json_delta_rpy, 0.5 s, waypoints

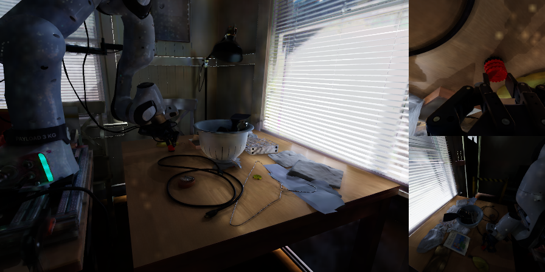R 442 325 36, 37 32 -87, -64 77 1, 31. Camera 154 -671 373, 41 87 -28, 90 -43 1

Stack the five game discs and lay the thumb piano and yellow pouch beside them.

{"arm": {"position": {"x": 3.0, "y": 1.9, "z": -5.0}, "grip": 0.00}}
